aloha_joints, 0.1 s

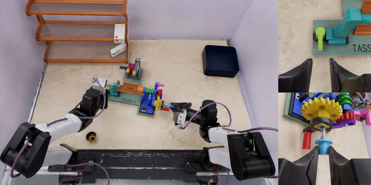R joints 6 70 6 40 -53 -70, 256 -159 84, 45 86 -25, 67 -13 74, 18. L joints -28 73 23 20 -13 -8, 312 180 73, 84 -19 -50, -21 -98 1, 32. Camera -154 12 966, 48 -1 -88, 0 -100 1
[-0.482, 1.269, 0.393, 0.343, -0.235, -0.137, 0.35, 0.111, 1.222, 0.104, 0.696, -0.931, -1.217, 0.20]

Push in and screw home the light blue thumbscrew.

[-0.482, 1.269, 0.393, 0.343, -0.235, -0.137, 0.36, 0.156, 1.258, 0.097, 0.776, -0.876, -1.173, 0.01]
